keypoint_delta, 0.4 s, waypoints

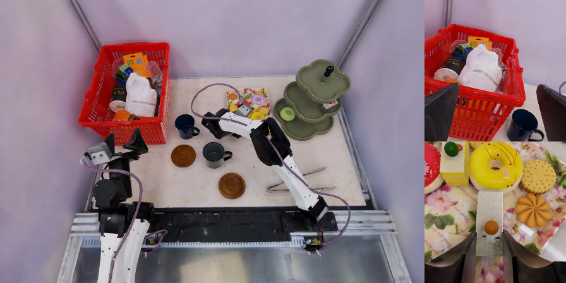R 114 921 598, 69 42 59, 65 -1 -76, 26. L -298 608 375, -15 -31 94, 97 -25 8, 86. Camera 954, -3 87 49, 100 4 0

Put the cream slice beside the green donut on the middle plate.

R503467494504500494499497501 L500500500
